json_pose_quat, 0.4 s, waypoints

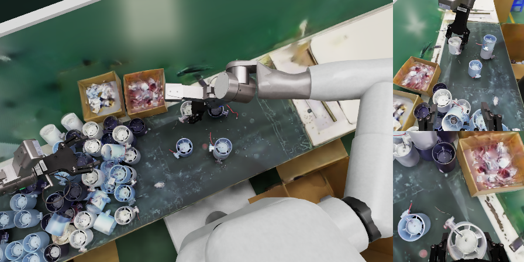R 416 -44 118, 23 40 -89, 90 -44 4, 56. L 380 260 245, 10 -86 -50, -99 -11 -1, 70. Camera 152 48 983, 21 -9 -97, -40 -91 0
{"right": {"position": [0.416, -0.044, 0.118], "rotation": [0.109, -0.822, -0.519, -0.209], "gripper": 0.056}, "left": {"position": [0.380, 0.260, 0.245], "rotation": [0.332, 0.644, -0.580, 0.373], "gripper": 0.070}}

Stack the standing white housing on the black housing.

{"right": {"position": [0.407, -0.088, 0.133], "rotation": [0.066, -0.818, -0.536, -0.196], "gripper": 0.040}, "left": {"position": [0.380, 0.260, 0.246], "rotation": [0.332, 0.644, -0.580, 0.374]}}
